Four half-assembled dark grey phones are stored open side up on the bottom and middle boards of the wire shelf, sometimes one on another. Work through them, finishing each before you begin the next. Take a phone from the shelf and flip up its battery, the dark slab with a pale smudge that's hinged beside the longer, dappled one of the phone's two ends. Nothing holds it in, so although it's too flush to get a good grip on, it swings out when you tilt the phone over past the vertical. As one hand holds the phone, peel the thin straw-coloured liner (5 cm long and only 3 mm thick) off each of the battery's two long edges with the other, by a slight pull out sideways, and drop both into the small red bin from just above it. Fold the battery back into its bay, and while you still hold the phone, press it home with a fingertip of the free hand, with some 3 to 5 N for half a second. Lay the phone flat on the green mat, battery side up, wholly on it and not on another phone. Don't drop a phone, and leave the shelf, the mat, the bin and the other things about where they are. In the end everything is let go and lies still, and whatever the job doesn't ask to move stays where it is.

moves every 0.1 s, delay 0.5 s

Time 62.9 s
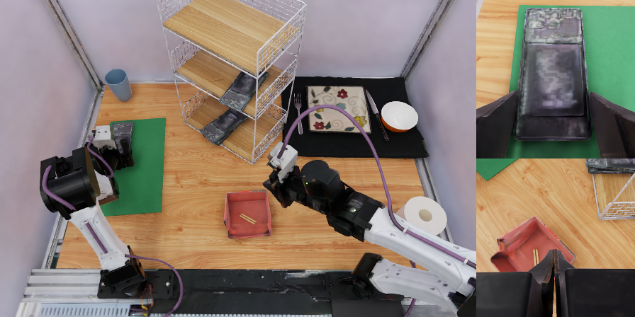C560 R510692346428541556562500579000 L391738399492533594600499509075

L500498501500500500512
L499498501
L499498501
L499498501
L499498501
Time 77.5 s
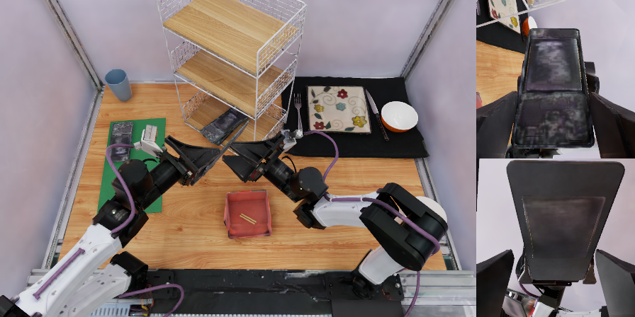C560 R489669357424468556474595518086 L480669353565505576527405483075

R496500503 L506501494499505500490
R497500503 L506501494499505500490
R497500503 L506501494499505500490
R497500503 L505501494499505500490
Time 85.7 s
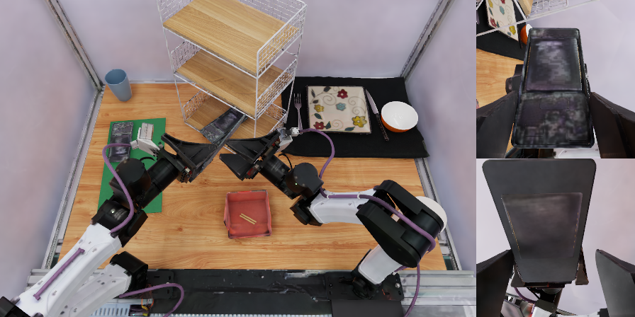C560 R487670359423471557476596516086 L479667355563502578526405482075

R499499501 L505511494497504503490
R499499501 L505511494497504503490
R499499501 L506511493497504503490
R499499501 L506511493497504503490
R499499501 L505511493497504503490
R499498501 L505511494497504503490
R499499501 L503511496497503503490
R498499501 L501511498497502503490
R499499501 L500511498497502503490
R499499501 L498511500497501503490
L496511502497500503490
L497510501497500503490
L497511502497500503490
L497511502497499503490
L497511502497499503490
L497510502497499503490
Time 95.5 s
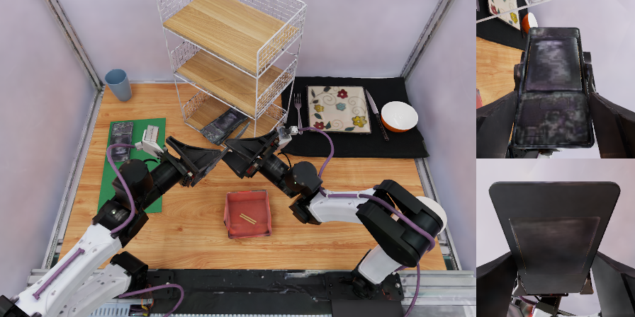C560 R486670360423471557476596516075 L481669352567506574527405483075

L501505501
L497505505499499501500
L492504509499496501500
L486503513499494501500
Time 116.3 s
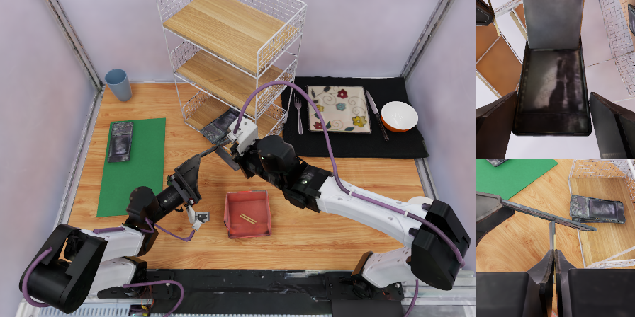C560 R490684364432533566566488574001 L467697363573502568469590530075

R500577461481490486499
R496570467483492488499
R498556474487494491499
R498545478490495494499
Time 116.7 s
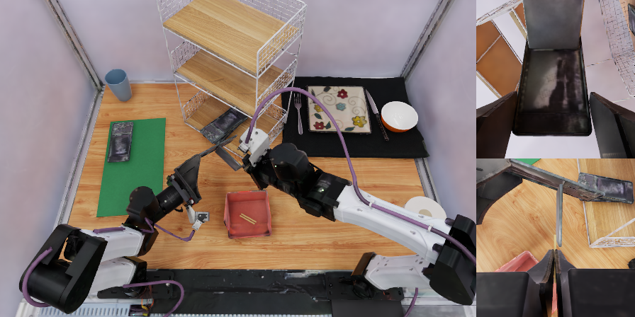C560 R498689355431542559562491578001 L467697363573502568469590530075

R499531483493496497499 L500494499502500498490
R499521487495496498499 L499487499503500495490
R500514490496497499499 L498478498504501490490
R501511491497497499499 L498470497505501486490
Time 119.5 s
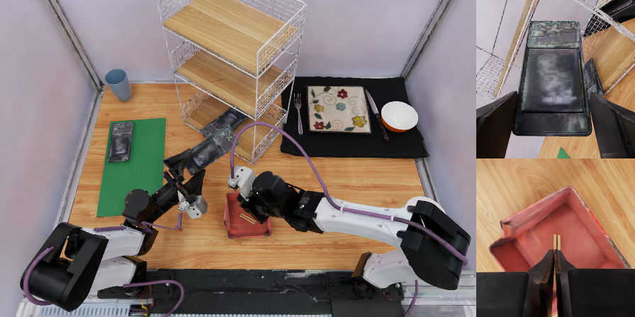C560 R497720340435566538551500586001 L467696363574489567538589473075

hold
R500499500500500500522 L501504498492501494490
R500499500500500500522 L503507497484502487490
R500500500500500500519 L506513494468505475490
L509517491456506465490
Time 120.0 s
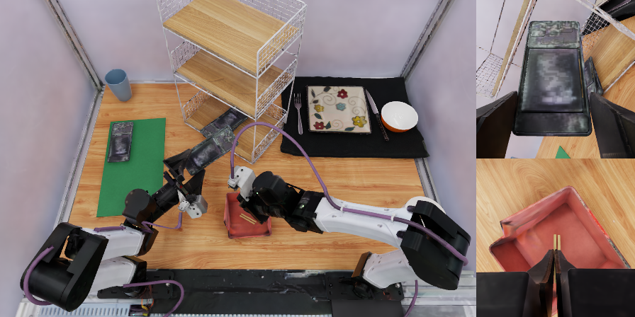C560 R497720340435566538551500586001 L467696363573490567537589472075

L512518487447508458490
L514517484443508454490
L516513482440508452490
L517509481439507450490
L516505480438507450490
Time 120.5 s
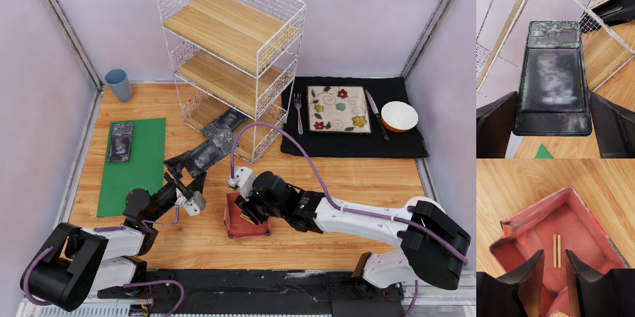C560 R497720340435566538551500586022 L468699363573491568548577459075

L516501480439506450490
R499491504499501499500 L515496481439506450490
R498482508499502498500 L514492482439505449490
R495464516498504498500 L511489485438505449490
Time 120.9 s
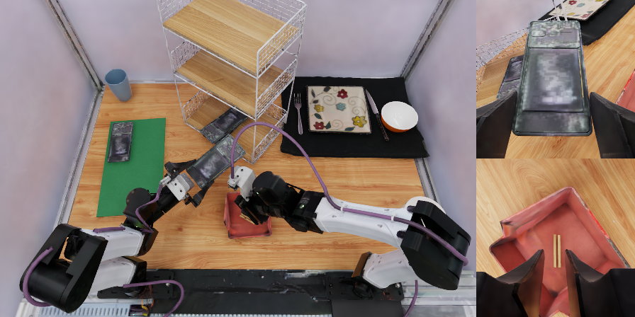C560 R497720340435566538551500586022 L471704360573494568567522430075

R492447523498507498500 L510488487437504449490
R492437529497509496500 L507487490437504450490
R497439531495511493500 L505486492436504450490
R502448531493512490500 L502487496441503454490
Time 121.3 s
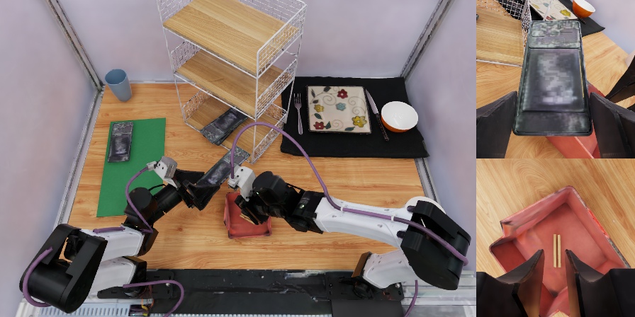C560 R498720340436567538551500586022 L475704355573497568558452435075

R506455529492513488500 L500487499446502458490
R507464529491513487500 L499489500458502466490
R505470529491513487500 L499491501467501473490
R499490536491515486500 L499492500480501482490
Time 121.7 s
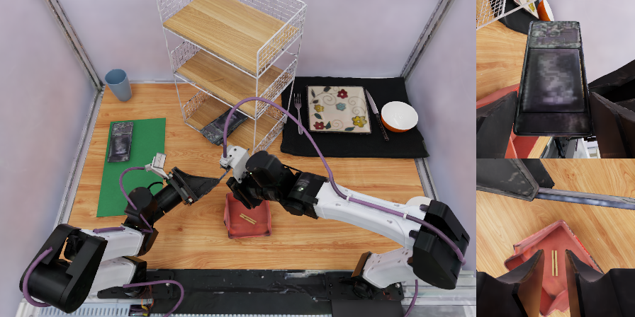C560 R491700346434563541553500585022 L478701352573498568521406475075

R493506542490516486500 L500495499488501489490
R489526543490516486500 L500498499494501495490
R489538542491516487500 L501499498497501497490
R496541533493514488500 L501500498
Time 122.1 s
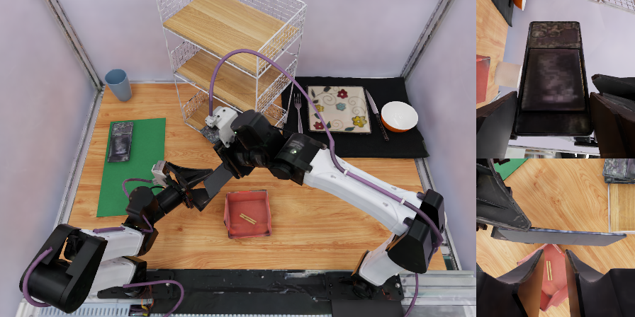C560 R487679356439566545560501580022 L478698352573502568483404522075

R499534526495512491500 L501499498
R505523518497510494500 L501499498
R508515513499508496500 L501499498
R510510509500507497500 L501499498
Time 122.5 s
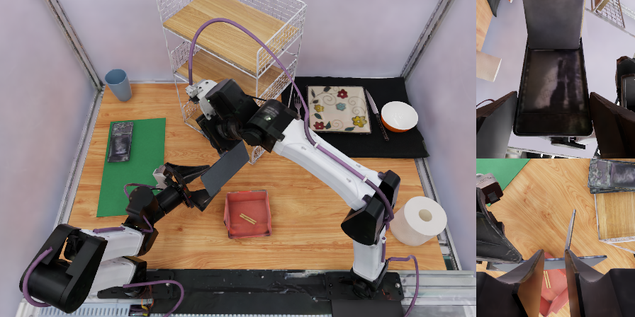C560 R479676368449572547568500573022 L477697352573502568472410533075

R509510508500506498500 L501498498
R509508508500505498500 L501498498
R507503509501505499500 L501497499
R506497509502505500500 L501498499
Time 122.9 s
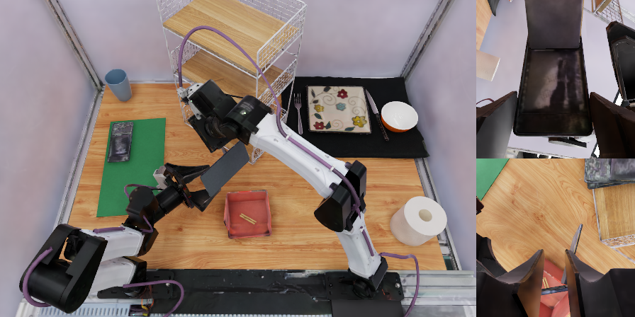C560 R475686373458578546573498569022 L477697352573503568471411535075

R506496509502505500500
R506496509502505500500
R506497509502504500500
R504496507502503501500
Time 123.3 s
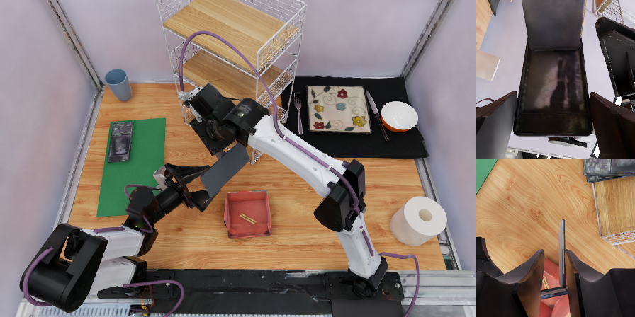C560 R476690373461580545574498568022 L477697352573503568471411535075

R502497504
R500497501
R499498499
R500499498
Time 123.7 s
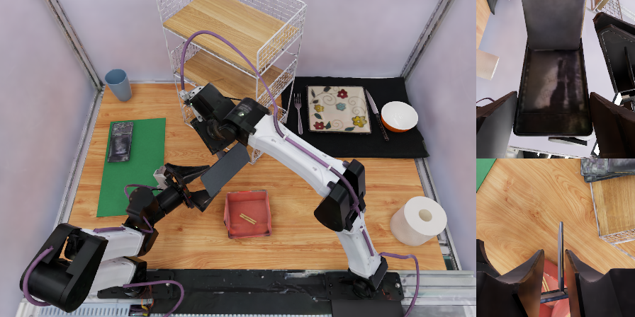C560 R477690374462580547575497566022 L478697352573502568470411534075

R500499498
R500499497
R501499497
R500499497
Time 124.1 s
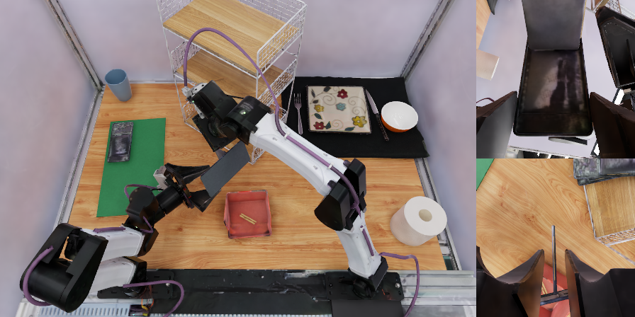C560 R478689376463579549577497564022 L478697352573502568470411534075

R500499498
hold
hold
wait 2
R501505498498501501484
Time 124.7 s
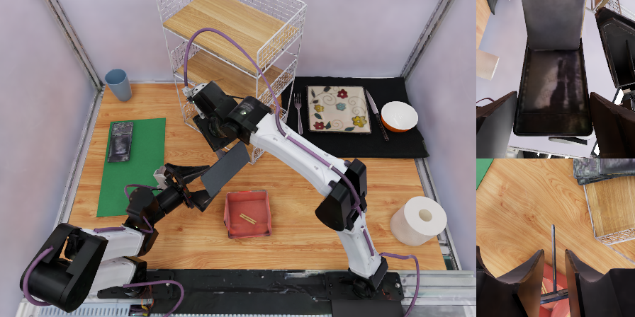C560 R478689376463579549577497564022 L478697352573502568470411534075

R501508497498503502484
R501508496498503502489
R500506497498503503500
R499504499499502503500
R500504499500502503500
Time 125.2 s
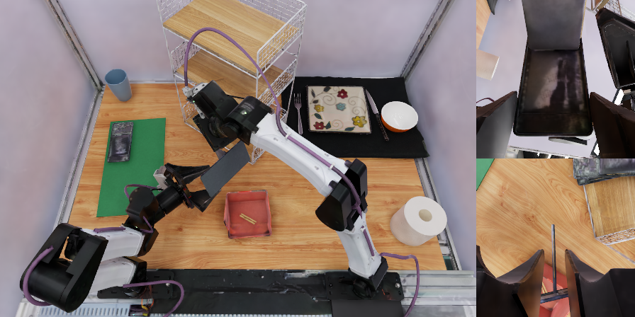C560 R478689376463579549577497564020 L478697352573502568470411534075

R499505498
R499505498
R500506498
R500506499
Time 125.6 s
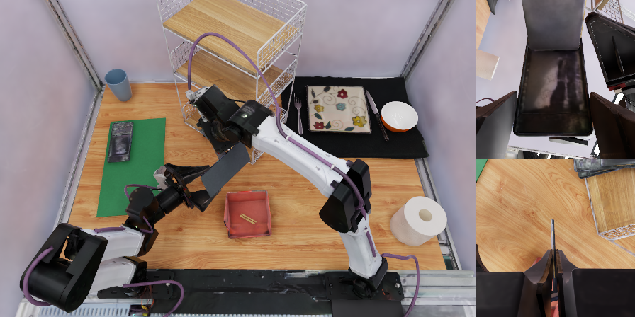C560 R479692375464580548578498562004 L478697352573502568470411534075

R500506499
R500504500
R500503500
R500503500
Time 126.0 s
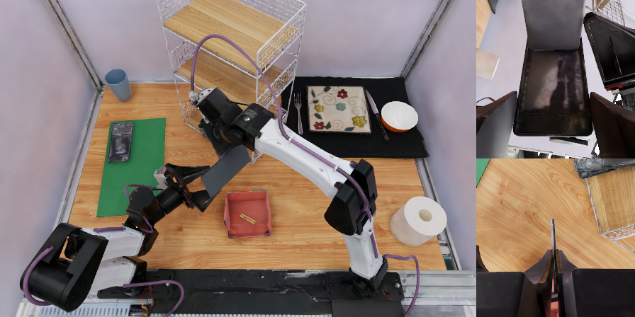C560 R480692374462579549579500561004 L478697352574502568471411534075

R500503499
R500503499
R500503500
R500503500
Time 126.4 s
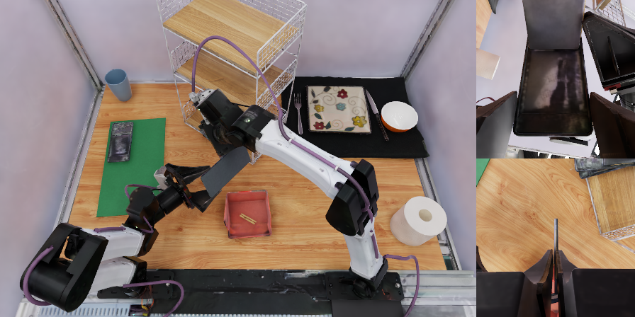C560 R480693374462578549579500561004 L478697352574502568471411535075

R500503500
R500503499
R500503499
R500503499
R500503500499500500496
R500503500
R500503500
R499503499
R499502499
R499502499
R500502499
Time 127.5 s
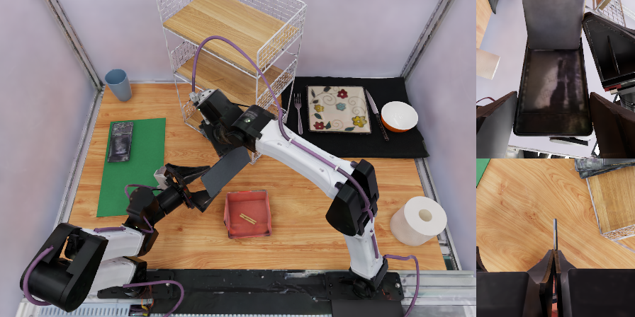C560 R480693374462578549579500561001 L478697352574502568471411535075

R500502499
R500502499
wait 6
R498495502500498500499
R496489503501495501499
R493481506502491502499
R490474508504488503499
R489473510505487504499
R489473511506488504499 L500505501
R490477511507490504499 L500508501496501502490
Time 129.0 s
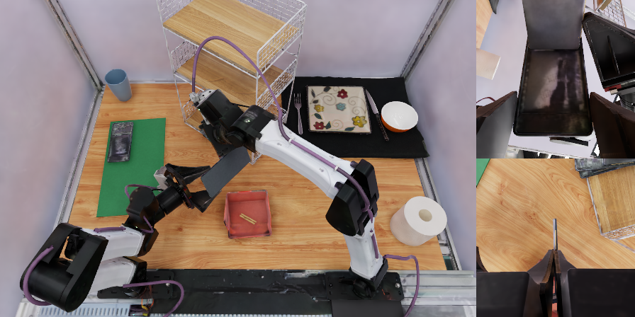C560 R480693374462579549579500561001 L478697352574502567471411535075

R491479512507493504499 L501509501496501502490
R494485510506495502499 L501507500497501502490
R496488510506497501499 L500503500
R497489511505498501499
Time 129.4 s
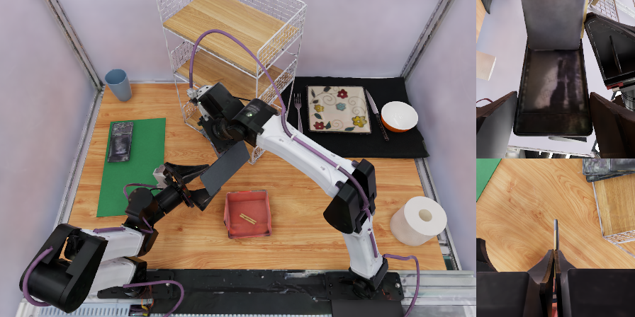C560 R478690374457579544574503567001 L478695352573499568469410531075

R498492510505498500499
R498493510505498500499 L500497501
R499494508504498500499 L500496501
R500496506 L500496501
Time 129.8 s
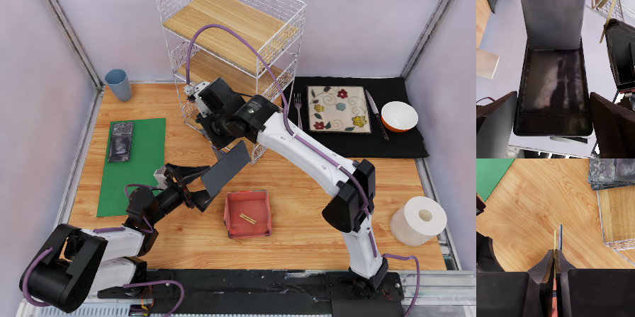C560 R477686374452577543571504571001 L478697352574502567471411534075

R499497505 L500496501
R499499503 L500496501
L500496501
L500496501
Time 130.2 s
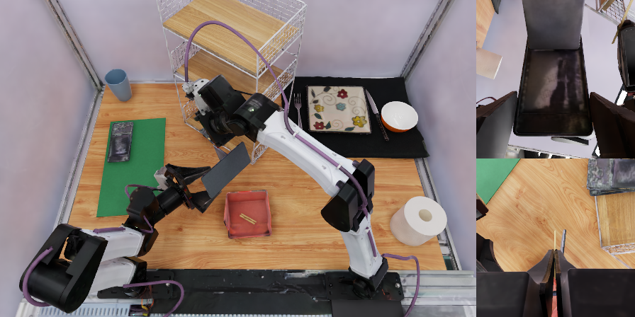C560 R476685375451575544569503572001 L478698351574503567472411536075

L500496501
L500497501
L500497501
L500497501
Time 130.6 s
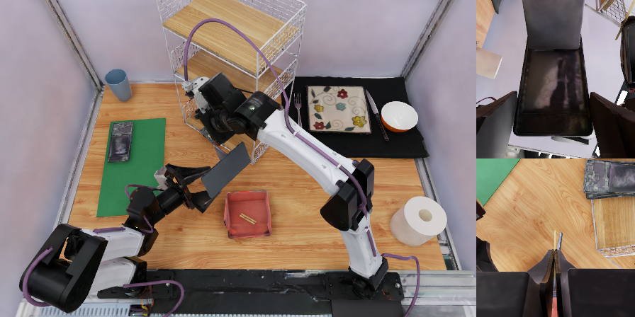C560 R476684377451575545569501573001 L478698351574503567472411536075

L500497501
L500498501
hold
hold
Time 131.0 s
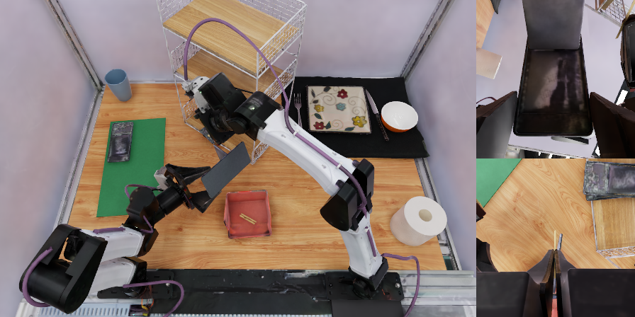C560 R476684377451574545569501573001 L478698351574503567472411535075

hold
hold
hold
R505497493500499500499
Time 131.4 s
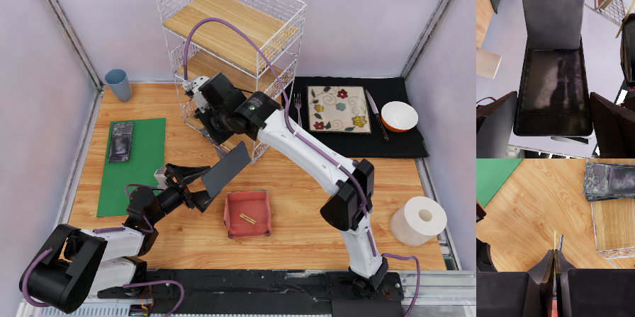C560 R476684377450574545569502573001 L478697352574503567472411535075

R510493487501498501499
R520483475502494502499
R527464464504491505499
R533441453508487509499
R536432447510485512499
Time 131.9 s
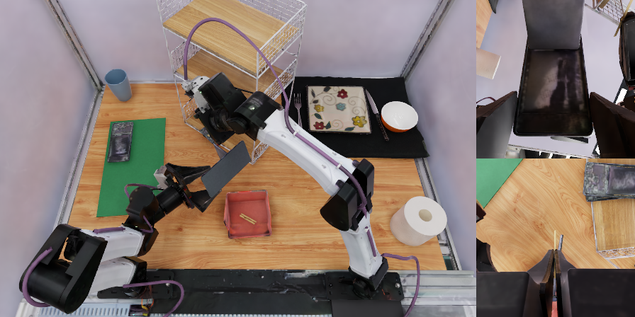C560 R476684377450574545569502573001 L478697352574502567471410534075

R537447441509483511499
R536466439507483509499
R523506450505486505499
R509536461503488503499
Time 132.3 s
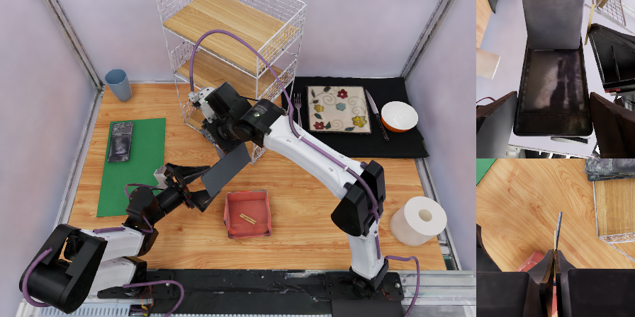C560 R483687371453578542567501574001 L478697352574502567471410534075

R496558472502491502499
R488566480502493503499
R485561485504496506499
R484554487506497508499
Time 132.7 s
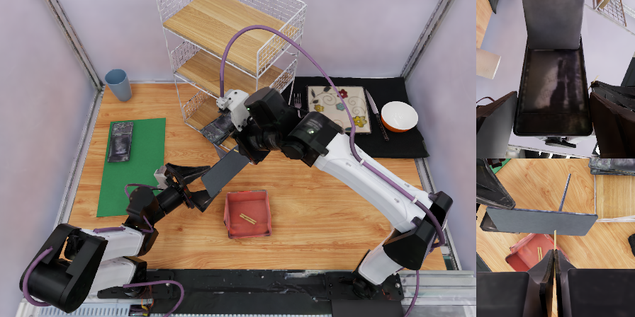C560 R497672356441569542559501581001 L478697352574502567471411534075

R483542491507498510499
R483534494507500510499
R483522498506501510499
R484517499505501509499
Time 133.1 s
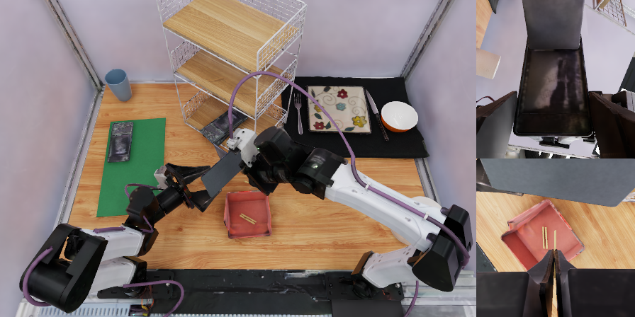C560 R501695345442573535552501585001 L478697352574502567471411534075

R486509500504501508499 L500495499504500500490
R488507500502501506499 L500490498508500500490
R491502499502500504499 L500482497516499501490
R492499499501500503499 L500476495523499503490
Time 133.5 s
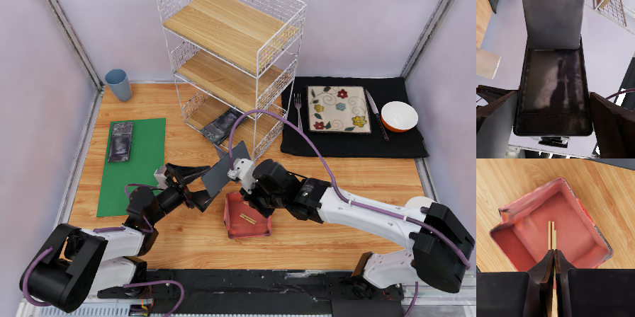C560 R501715340440572534550500587001 L478697352574502567471411534075

R494499498 L500478495527499506490
R496500497 L500482494528498509490
R497501496 L501491496528497514490
R497501496 L501499497527496517490
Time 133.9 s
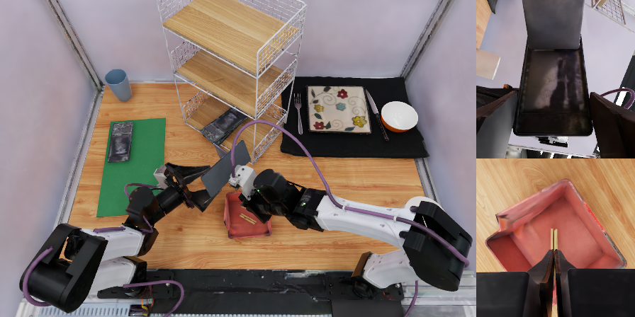C560 R499720340437568537550500586001 L478696352574500567472409532075

R497501496 L501505499530495522490
R499501498 L501508500533495526490
L501515503535496532490
L501521506535497536490
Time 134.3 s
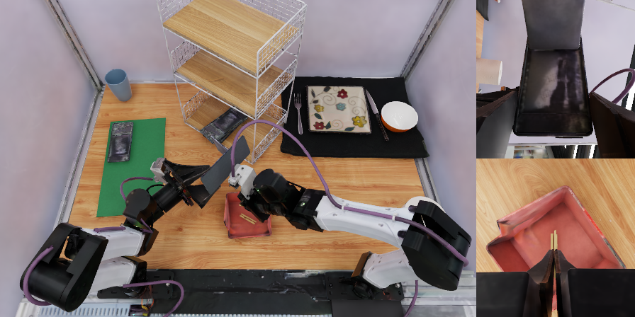C560 R498719341436567538550500586001 L478691351574490567477403511075

L501521506529499532490
L501521504522500528490
L501517501513501519490
L501513499507501512490
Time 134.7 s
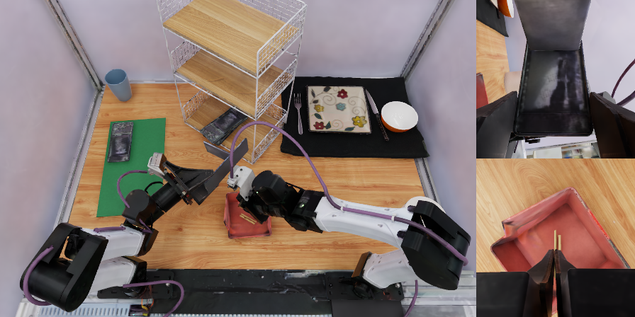C560 R497719340435566537550500587001 L478692351574488567498401485075

L500508499503501506490
L500505499500501504490
L500505499
L500504499
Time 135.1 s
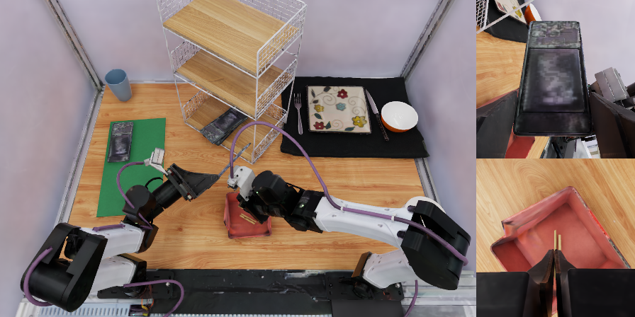C560 R497720340435567537550500586001 L478696353575491565525413459075

L500503499
L500502499
hold
hold
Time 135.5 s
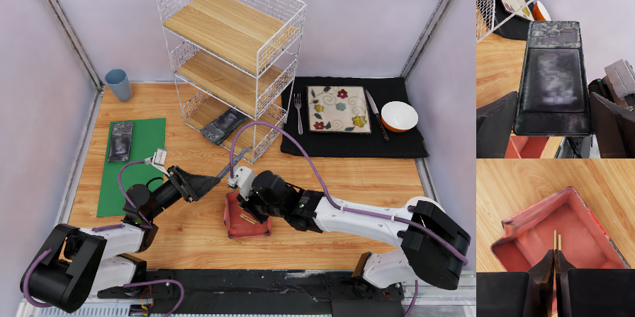C560 R497720340435567537550500586001 L478698353576493564531417454075

hold
hold
hold
hold
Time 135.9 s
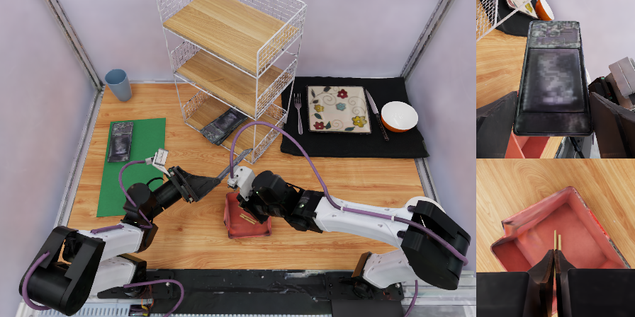C560 R497720340435567537550500586001 L478699353577495564532417455075

hold
R500500500500500500515 L499504502507500507490
R500500500500500500515 L499510504513501514490
R500500500500500500513 L497517507523502525490
L495523509529504533490
R498492501502499503500 L493527509534506539490
R496482502503498507500 L492529509537508542490
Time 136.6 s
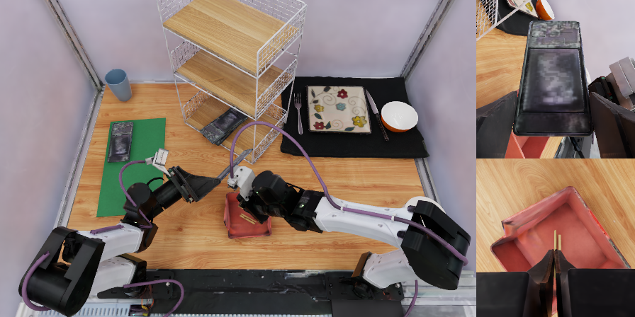C560 R497720340435567537550500586002 L478699353577496564533417455075

R493465505507495513500 L492526506535510539490
R489448507510493518500 L492524505532511536490
R483433509513491524500 L493520502525510528490
R481426511514489526500 L495516500520509522490
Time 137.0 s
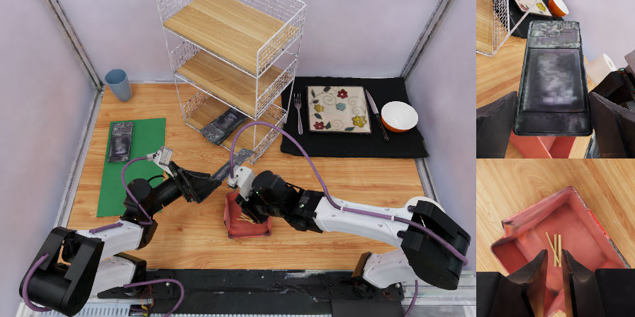C560 R497720340435567537550500586015 L477702355578499562547436440075

R470434517513486523500 L498513498512507514490
R460441523511484519500 L500509497507505509490
R448456531508483513500 L501506497503503505490
R440469535506482508500 L501505497501502503490
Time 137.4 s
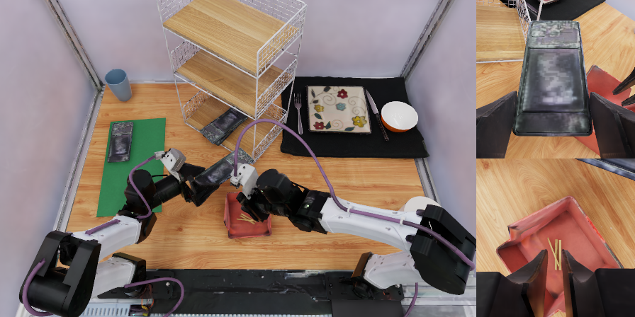C560 R496713341429559539549501587015 L475706358581509558558478422075

R448488530505484505500 L501504497
R457500523504487503500 L501503497
R472506514504490504500 L501503497
R479505511505493505500 L501502497
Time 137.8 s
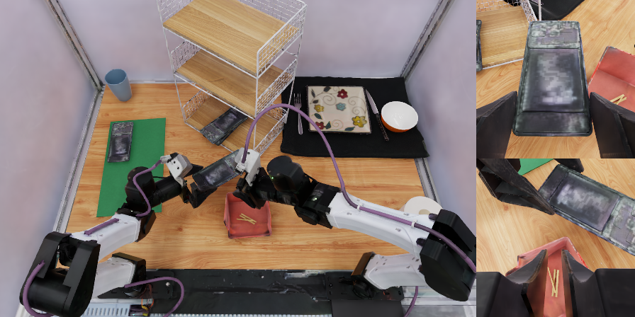C560 R489699346417543536541503591015 L473709359583513555556497417075

R484499509505495506500 L501501498
R487496509506496506500
R491496507505497505500
R493497506504497504500
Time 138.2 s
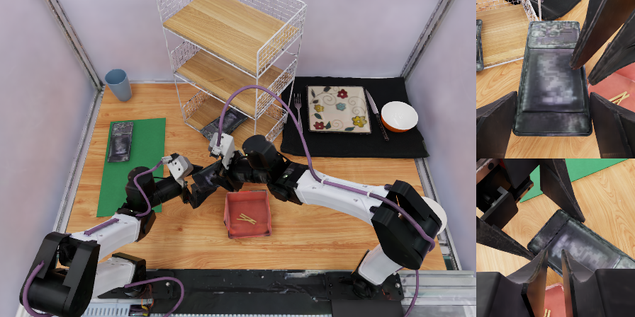C560 R475702354413542526531504595015 L473710358583514554555499417075

R495496504503497503500
R496496503503497503500
R497496502503497502500
R498496502503497502500
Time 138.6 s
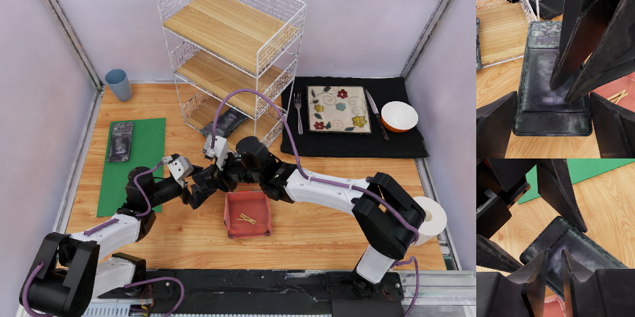C560 R471706356412541524528504596015 L473710358583515554555499416075

R498496501502497502500
R498497501502497502500
R499497501502498501500
hold
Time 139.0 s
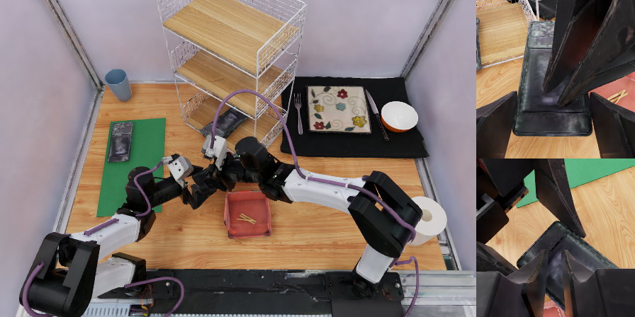C560 R470706357411539525528503596015 L473710358583515554554499416075

hold
hold
hold
R501504502499500500484
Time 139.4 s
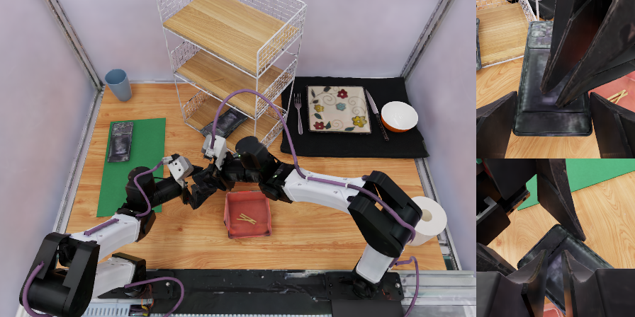C560 R469705357410537524526502596015 L473710358583515554554499416075

R502509503499500500484
R502512503499500500491
R502514501
R501512499
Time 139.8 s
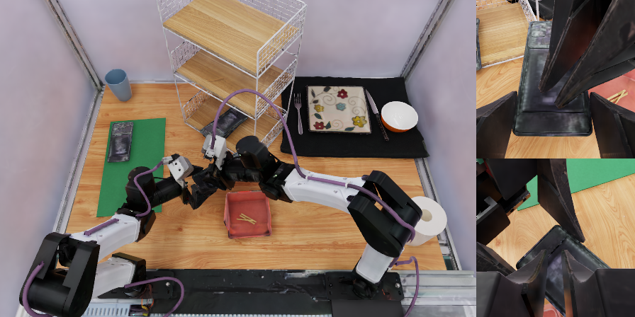C560 R469705357410537523525501597015 L473710358583515554554499416075

R499509499
R499508499
R500510499
R501511498
